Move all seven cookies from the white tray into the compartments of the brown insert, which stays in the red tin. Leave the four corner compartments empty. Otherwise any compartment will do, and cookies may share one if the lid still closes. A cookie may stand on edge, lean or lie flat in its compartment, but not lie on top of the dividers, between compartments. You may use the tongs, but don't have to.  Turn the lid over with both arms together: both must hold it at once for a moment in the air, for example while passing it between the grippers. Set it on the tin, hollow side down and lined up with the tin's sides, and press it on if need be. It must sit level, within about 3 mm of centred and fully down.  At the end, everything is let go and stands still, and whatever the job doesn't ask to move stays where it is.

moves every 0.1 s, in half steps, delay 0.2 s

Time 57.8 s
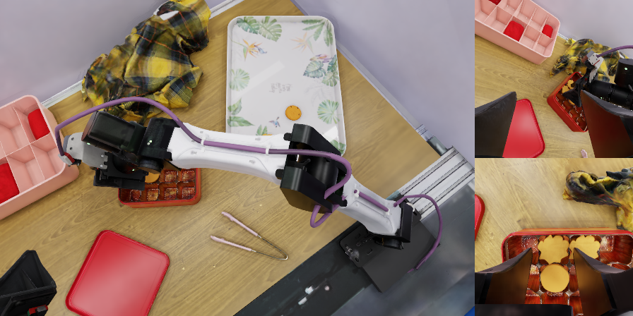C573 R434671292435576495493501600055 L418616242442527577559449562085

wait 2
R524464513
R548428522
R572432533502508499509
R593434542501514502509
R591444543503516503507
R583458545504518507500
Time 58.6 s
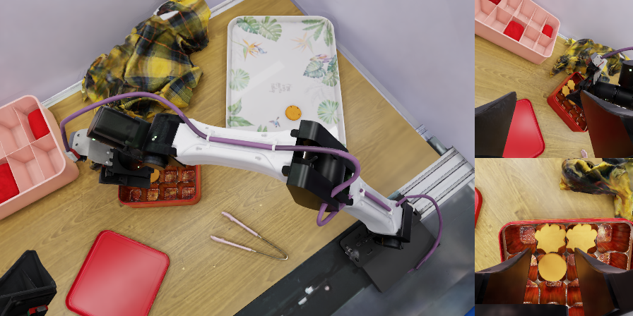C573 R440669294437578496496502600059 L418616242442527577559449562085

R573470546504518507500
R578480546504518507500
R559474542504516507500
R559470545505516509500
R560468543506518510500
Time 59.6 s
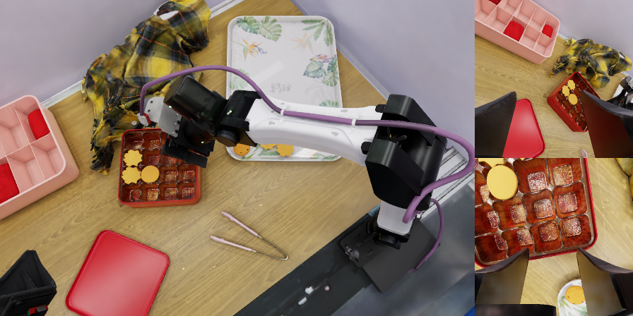C573 R471668309439579508515502599063 L418616242442527577559449562085

R565484537504514505500
R563482538505514506500
R567486535505512506500
R581490537504512505500
R568486534504510505500
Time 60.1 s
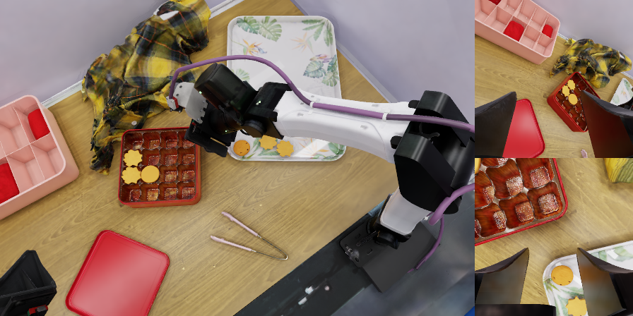C573 R483669315440579514524502597063 L418616242442527577559449562085

R564486532504508505500
R566490528504508505500
R578496531504508505500
R567494527503506503500
R566492528504506505500
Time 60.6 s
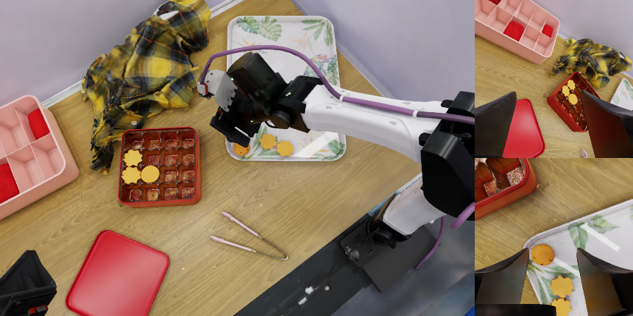C573 R497670322442579520534501594063 L418616242442527577559449562085

R564492527504506505500
R579498528503508503500
R567496524504506502500
R563498525504504502500
R565504521504502502500
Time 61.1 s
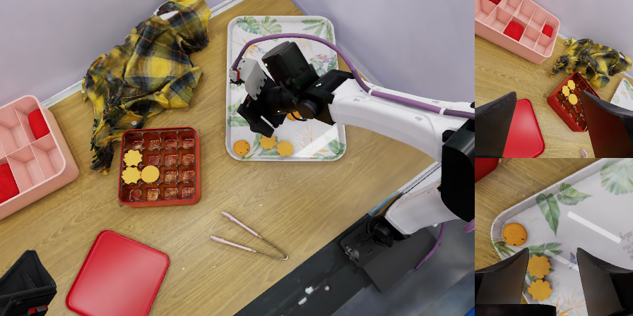C573 R513671331445579526544501590063 L418616242442527577559449562085

R572510523503502503500
R555506516
R540506511504496505500
R526506506504492505500
R529510507504492505500
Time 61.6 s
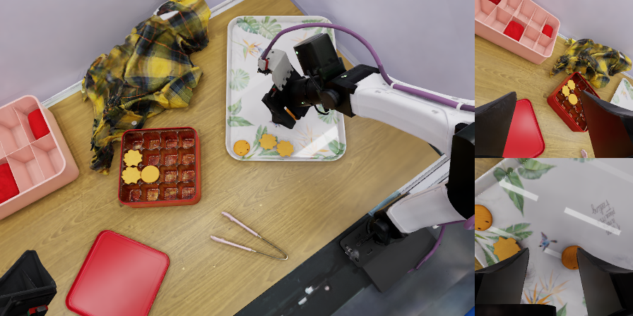C573 R525674336447580530549501587063 L418616242442527577559449562085

R533512508503494503500
R528514505503494503500
R520514499501492502500
R516516497500492503500
R515516496498494501500
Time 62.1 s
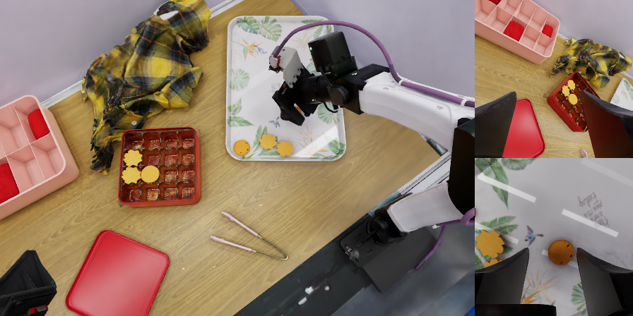C573 R530675339446578531549500587063 L418616242442527577559449562085

R516518494498494501500
R516522494497494500500
R514522491496494501500
R511518491496494501500
R505516488496494501500
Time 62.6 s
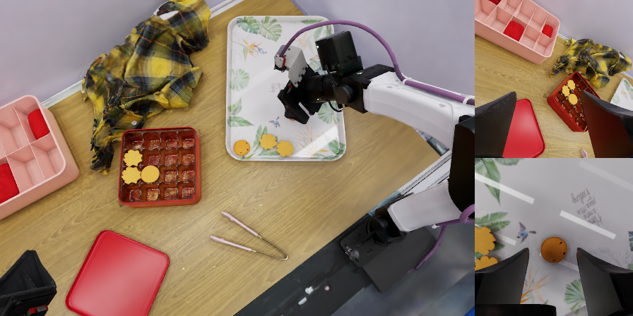C573 R532676341445577531548499588063 L418616242442527577559449562085

R504514486496496501500
R501514486496496501500
R503514485496496501500
R502510487
R502506493
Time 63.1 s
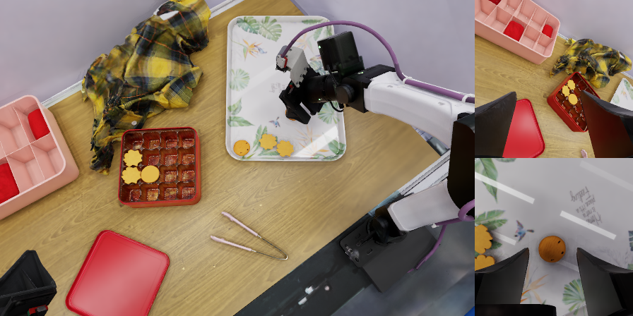C573 R533677341445577530547499588063 L418616242442527577559449562085

hold
hold
hold
hold
R501510502
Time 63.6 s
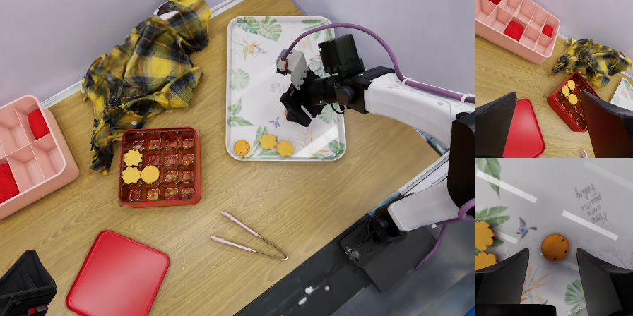C573 R533678339444577529546500589063 L418616242442527577559449562085

R501518502
R501524502
R501522504
R498510507
R498508510
R496508508
R497514505
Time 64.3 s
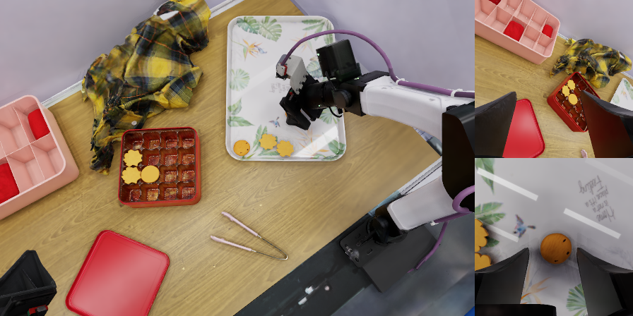C573 R534682339444578528546501589063 L418616242442527577559449562085

R498510504
R498504504
hold
hold
hold
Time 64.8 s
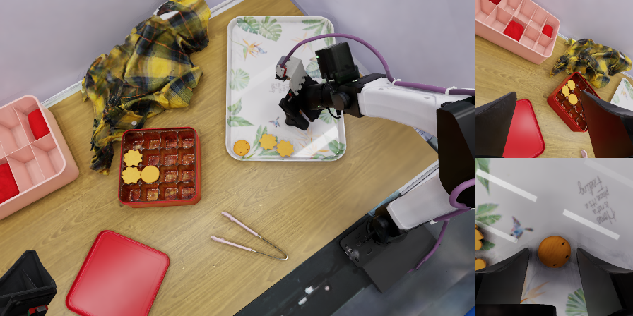C573 R534684339444578528546501589063 L418616242442527577559449562085

R500500503502500499471
R498500501500500500471
R500500500500500500478
R500500500500500500493
R500500500500500500493
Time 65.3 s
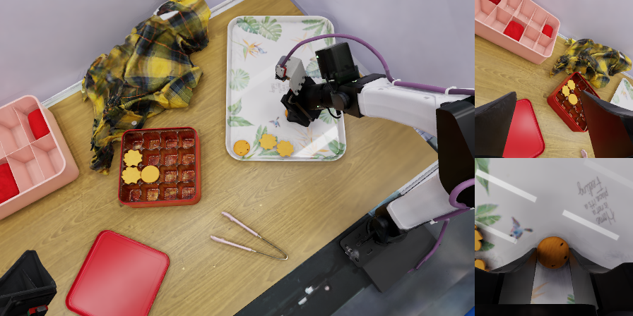C573 R534684340444578528546501589042 L418616242442527577559449562085

R500500500500500500493
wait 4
R495452497
R486406493
R464372478
R438344473
R423378455503494500490
R425428443496490498490
R446470446492490496490
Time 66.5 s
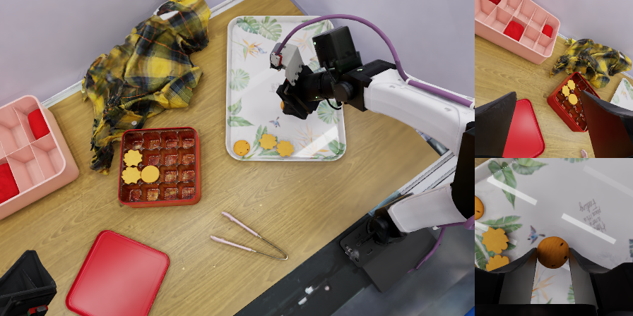C573 R524666337440575528541498591042 L418616242442527577559449562085

R447482450495492497490
R437476459499492498490
R422472461501490502490
R437472475
R439476478501498502490
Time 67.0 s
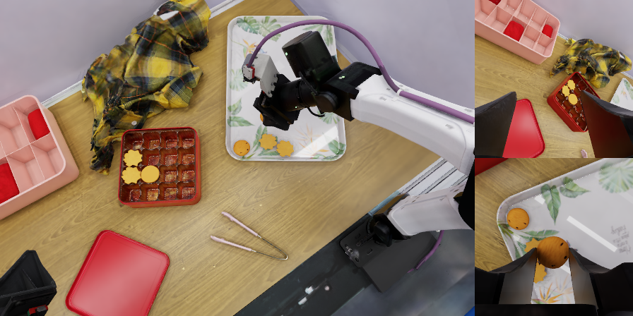C573 R514664327438577519531501595042 L418616242442527577559449562085

R435476476503498503490
R420474471504494502490
R433474476505494503490
R431470480505496506490
R429470481505496506490
